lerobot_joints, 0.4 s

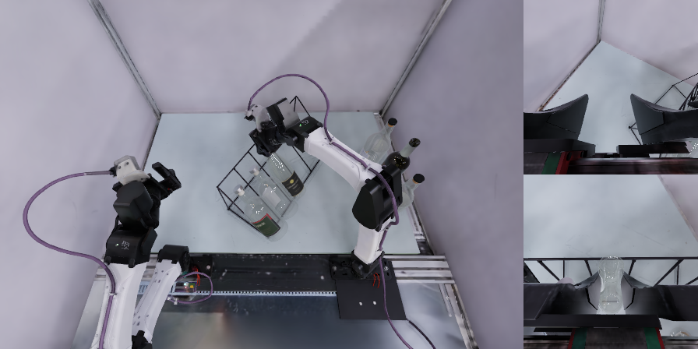R joints 38 109 102 -37 -13 -12, 377 31 202, 41 60 -68, 83 -56 0, 35. L joints -5 25 42 -33 -23 -20, 217 343 264, 92 30 -25, 36 -90 25, 86. Camera -121 11 856, 51 3 -86, 1 -100 -2
{"right_j1.pos": 38.3, "right_j2.pos": 109.1, "right_j3.pos": 101.8, "right_j4.pos": -37.4, "right_j5.pos": -13.1, "right_j6.pos": -11.8, "right_grip.pos": 41, "left_j1.pos": -4.6, "left_j2.pos": 25.2, "left_j3.pos": 42.4, "left_j4.pos": -33.1, "left_j5.pos": -22.7, "left_j6.pos": -20.2, "left_grip.pos": 100}

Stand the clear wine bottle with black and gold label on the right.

{"right_j1.pos": 32.5, "right_j2.pos": 86.4, "right_j3.pos": 81.8, "right_j4.pos": -20.7, "right_j5.pos": -22.8, "right_j6.pos": -9.3, "right_grip.pos": 0, "left_j1.pos": -4.6, "left_j2.pos": 25.2, "left_j3.pos": 42.4, "left_j4.pos": -33.1, "left_j5.pos": -22.7, "left_j6.pos": -20.2, "left_grip.pos": 100}
